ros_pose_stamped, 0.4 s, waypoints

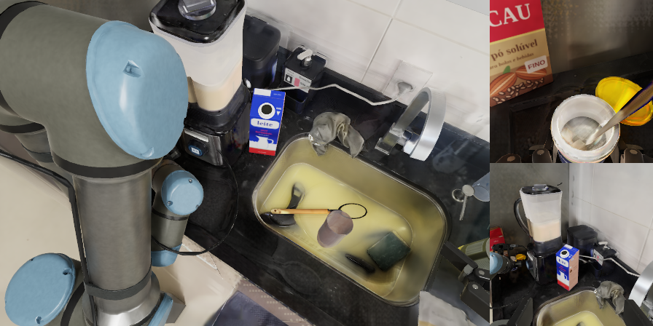R 379 -180 563, 44 82 -38, 88 -47 0, 87. L 329 430 191, 24 74 -63, 95 -31 0, 52. Camera 146 -5 939, 37 24 -89, 55 -84 0
right_pose: {position: {x: 0.3792, y: -0.1797, z: 0.5634}, orientation: {x: -0.711, y: -0.427, z: -0.479, w: 0.287}}
right_gripper: {position: 0.0870}
left_pose: {position: {x: 0.3287, y: 0.4304, z: 0.1915}, orientation: {x: -0.731, y: -0.529, z: -0.348, w: 0.255}}
left_gripper: {position: 0.0524}

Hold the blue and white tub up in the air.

right_pose: {position: {x: 0.3787, y: -0.1805, z: 0.5631}, orientation: {x: -0.709, y: -0.426, z: -0.480, w: 0.293}}
right_gripper: {position: 0.0876}
left_pose: {position: {x: 0.3200, y: 0.3889, z: 0.2615}, orientation: {x: -0.730, y: -0.530, z: -0.348, w: 0.256}}
left_gripper: {position: 0.0117}
